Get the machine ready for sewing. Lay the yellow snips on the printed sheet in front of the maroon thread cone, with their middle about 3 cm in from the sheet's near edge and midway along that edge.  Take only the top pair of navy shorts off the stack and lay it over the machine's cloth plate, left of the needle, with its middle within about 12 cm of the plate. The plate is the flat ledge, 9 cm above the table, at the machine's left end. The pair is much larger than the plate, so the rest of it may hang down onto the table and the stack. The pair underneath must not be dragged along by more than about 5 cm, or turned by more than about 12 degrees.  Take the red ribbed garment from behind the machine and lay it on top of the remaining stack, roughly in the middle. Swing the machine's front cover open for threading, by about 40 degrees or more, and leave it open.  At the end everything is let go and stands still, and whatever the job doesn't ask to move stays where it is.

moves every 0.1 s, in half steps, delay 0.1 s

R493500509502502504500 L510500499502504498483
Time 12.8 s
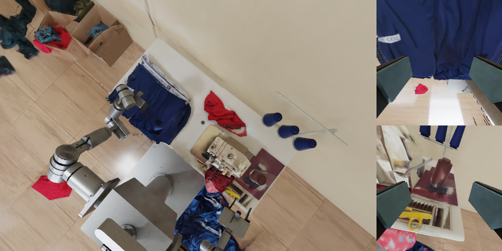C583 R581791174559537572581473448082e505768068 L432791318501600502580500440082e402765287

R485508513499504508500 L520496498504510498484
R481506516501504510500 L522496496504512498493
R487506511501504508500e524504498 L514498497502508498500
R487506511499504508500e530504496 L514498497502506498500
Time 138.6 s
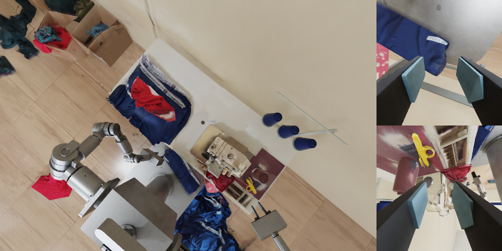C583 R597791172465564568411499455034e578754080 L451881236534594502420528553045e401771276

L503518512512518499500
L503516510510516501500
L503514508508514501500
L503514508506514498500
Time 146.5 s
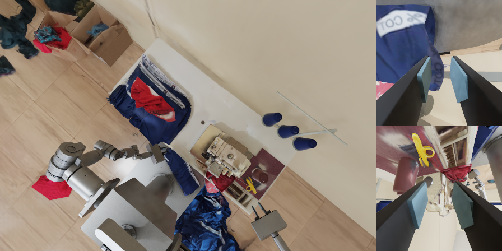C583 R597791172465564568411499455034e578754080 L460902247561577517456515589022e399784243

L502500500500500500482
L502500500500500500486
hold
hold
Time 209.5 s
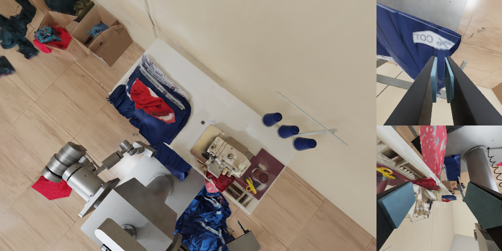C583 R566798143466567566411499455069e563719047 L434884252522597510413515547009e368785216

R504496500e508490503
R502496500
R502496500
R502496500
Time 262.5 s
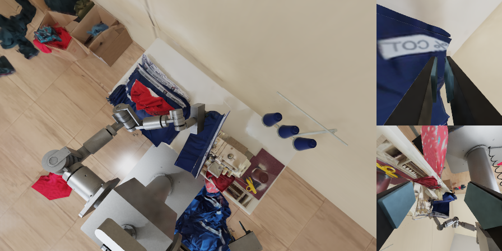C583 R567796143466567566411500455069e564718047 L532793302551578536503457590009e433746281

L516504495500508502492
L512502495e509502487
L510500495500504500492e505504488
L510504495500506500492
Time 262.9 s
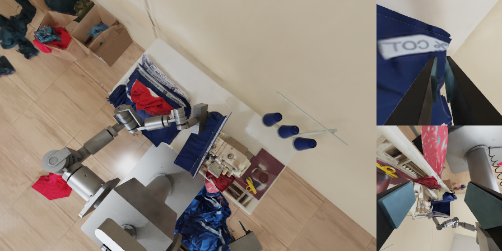C583 R567796143466567566411500455069e564718047 L535793302552578533508456589009e435745279

L510504497
L510504495500504500492
L510502495500506500492
L508502497
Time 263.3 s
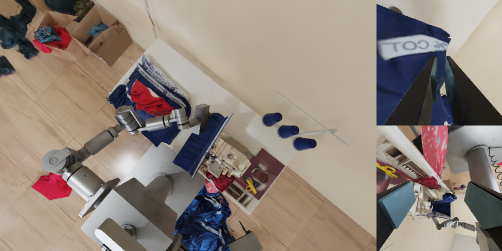C583 R567796143466567566411500455069e564718047 L537795300554578531512456589009e436745278

L506502498500504500492
L506500498
L504502498
L504502498502502500492
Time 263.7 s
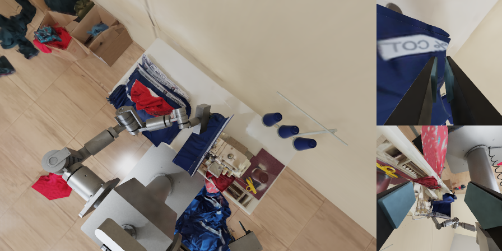C583 R567796143466567566411500455069e564718047 L539795300554578530514456589009e436745277

L504502498
L504504498502502502492
L504504498
L504502498
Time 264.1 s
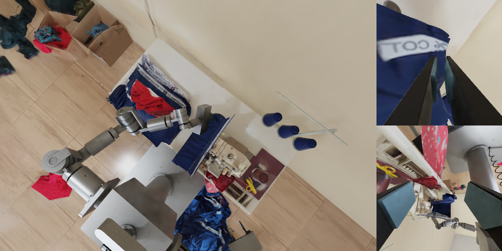C583 R567796143466567566411500455069e564718047 L540796300554579530515456588009e437744276

L504502498
L504502498500502500492
L504502496502504502492
L504502498
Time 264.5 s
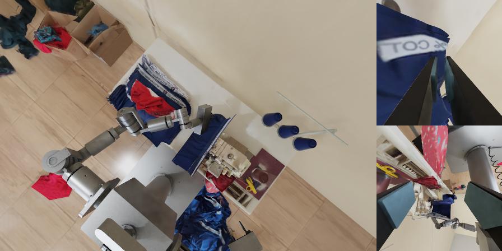C583 R567796143466567566411500455069e564718047 L540796300554579530516455588009e438744276

L504502498
L504502498
L504502498
hold
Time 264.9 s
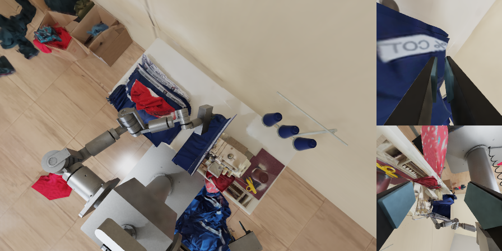C583 R567796143466567566411500455069e564718047 L542796299554578530517455588009e439743275

hold
hold
hold
L492486501500502500492
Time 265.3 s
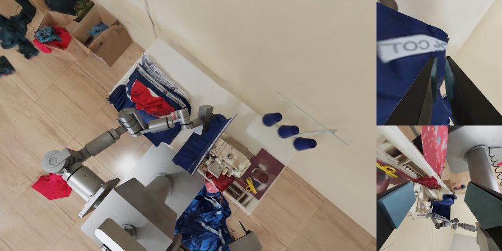C583 R567796143466567566411500455069e564718047 L542796299554578530517455588009e439743275

L482472503
L469456510498500496492
L461442511497500494492
L457436511496500496492
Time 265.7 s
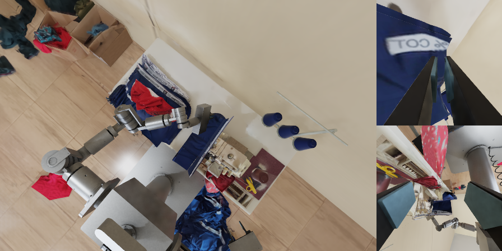C583 R567796143466567566411500455069e564718047 L537789300556578529518455588009e435744280

L459434509496500496492
L461434505
L462434501498500496492
L464432497497500494492
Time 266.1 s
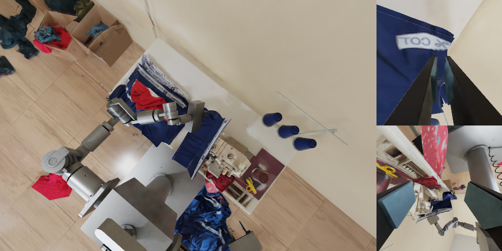C583 R567796143466567566411500455069e564718047 L528776300557578526517457589009e428742288

L464432495497500494492
L463432491
L461434489498500496492
L461436485
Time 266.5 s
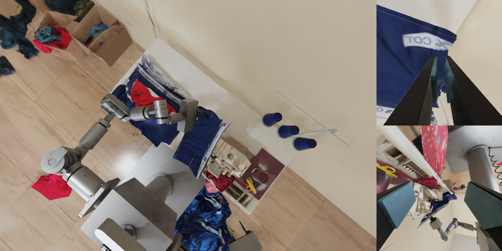C583 R567796143466567566411500455069e564718047 L520762298560576525515459590009e425739293

L459438481498498496492
L458440474
L456442472498500496492
L456444470
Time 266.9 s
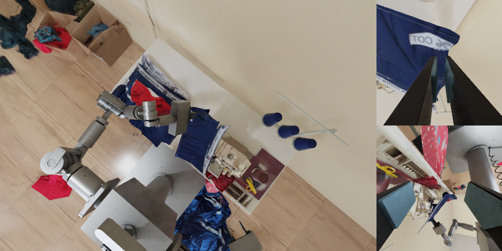C583 R567796143466567566411500455069e564718047 L511749293561575524514460591009e424735297

L456444472498500498492
L477466484e497476510
L496490498
hold
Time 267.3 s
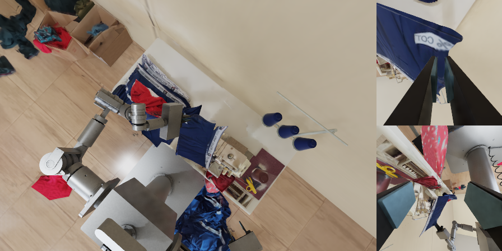C583 R567796143466567566411500455069e564718047 L504741288562575523514461591009e424730298

hold
hold
hold
L502496502
L503492506
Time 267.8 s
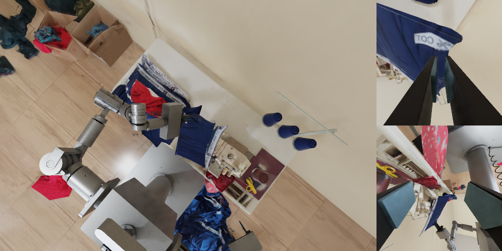C583 R567796143466567566411500455069e564718047 L504741289562575523513461591009e423729299

L503486510
L505482514
L505480516
L505480514
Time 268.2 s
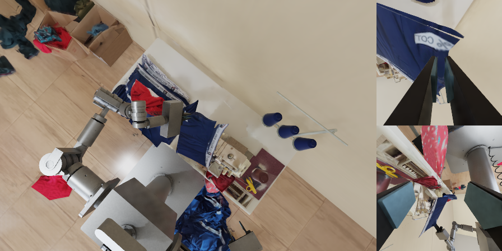C583 R567796143466567566411500455069e564718047 L504738291562575523513461591009e424727299

L505480514
L505480514
L509482507504502500492
L514484497506502502492
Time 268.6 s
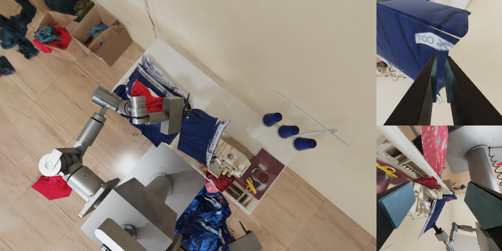C583 R567796143466567566411500455069e564718047 L506734294562575523513461591009e424724300

L515490489508502505492
L515492485508504505492
L515492485507504507492
L513494485507504507492
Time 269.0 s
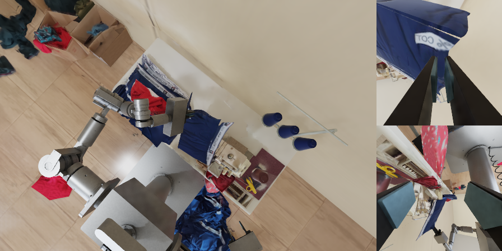C583 R567796143466567566411500455069e564718047 L509731292560575526516457589009e428720298

L509496491506502502492
L509496493506502502492
L511496489506502502492
L509496489506502502492
